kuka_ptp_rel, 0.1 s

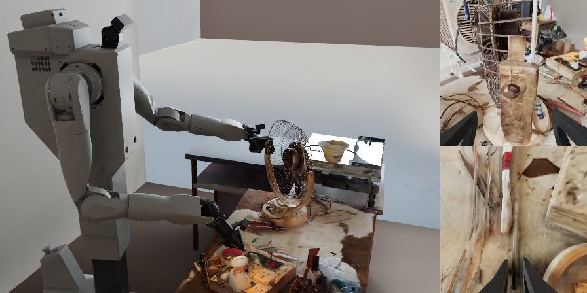R joints -3 -4 21 78 -39 -30 -33, 592 -83 13, 63 0 -78, -19 -97 -15, 14. L joints 25 37 -10 -49 32 -12 77, 684 410 258, 48 -87 -12, -88 -48 0, 70. Torso joints -157. Base. Head 5 46. Camera 670 -1631 1019, -10 93 -34, 99 10 0

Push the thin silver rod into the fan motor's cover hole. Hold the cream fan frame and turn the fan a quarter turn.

R: PTP_REL {A1 -0.01, A2 0.00, A3 0.01, A4 -0.01, A5 -0.03, A6 -0.07, A7 0.02}
R: GRIP(14.5)
L: PTP_REL {A1 0.00, A2 -0.07, A3 -0.04, A4 -0.05, A5 -0.04, A6 0.05, A7 -0.05}
L: GRIP(70.4)
